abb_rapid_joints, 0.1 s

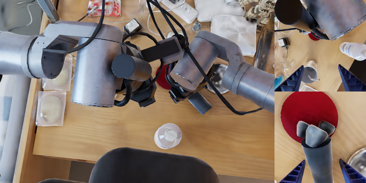R joints -72 -37 82 -83 -74 73 -69, 345 -127 17, -4 -3 -100, 68 -73 -1, 66. L joints -79 46 -46 -123 80 94 58, 317 4 285, 18 -30 -94, -86 -50 0, 68. Camera 144 0 1119, 16 2 -99, 13 -99 0
T_ROB_R: MoveAbsJ [-71.7,-37.5,81.5,-82.7,-73.9,73.5,-68.5], vmax, fine, tool0;
T_ROB_R: g_MoveTo 65.8;
T_ROB_L: MoveAbsJ [-79.1,45.7,-46.2,-122.7,79.8,93.7,58.3], vmax, fine, tool0;
T_ROB_L: g_MoveTo 68.1;

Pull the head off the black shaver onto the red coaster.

T_ROB_R: MoveAbsJ [-71.7,-37.6,81.6,-83.4,-73.4,73.5,-67.7], vmax, fine, tool0;
T_ROB_R: g_MoveTo 25.4;
T_ROB_L: g_MoveTo 67.6;
